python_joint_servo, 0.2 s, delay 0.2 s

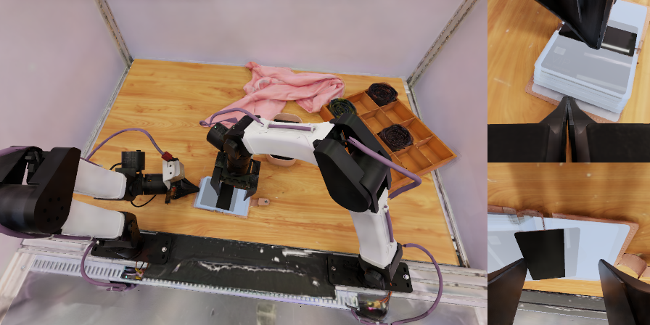R joints 58 123 89 -51 -4 62, 179 64 25, -1 12 -99, -6 -99 -12, 74. L joints 4 79 6 16 66 57, 182 173 21, 28 -90 -33, -96 -29 -2, 0. Camera -116 -3 714, 50 5 -86, 11 -99 0
right.servo_j([1.015, 2.147, 1.557, -0.882, -0.065, 1.075])
right.gripper.move(0.074)
left.servo_j([0.069, 1.377, 0.099, 0.277, 1.159, 0.990])
left.gripper.move(0.000)

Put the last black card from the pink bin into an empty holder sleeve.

right.servo_j([1.029, 2.206, 1.658, -0.988, -0.029, 1.088])
right.gripper.move(0.082)
left.servo_j([0.074, 1.389, 0.094, 0.252, 1.125, 0.989])
